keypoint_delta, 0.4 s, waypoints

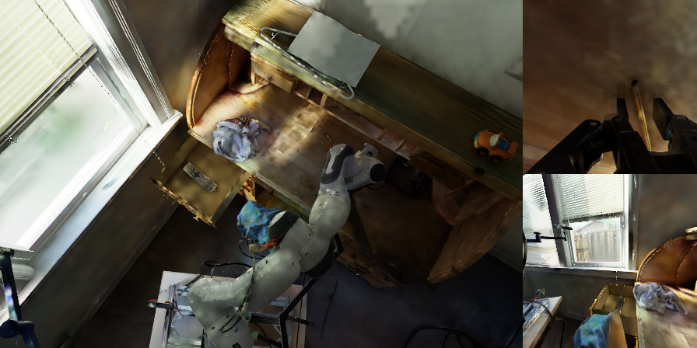R 366 1467 571, -13 85 51, -97 -1 -24, 30. Camera 1666, 0 95 32, 100 0 0

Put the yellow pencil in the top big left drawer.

R501504500493500500503500500
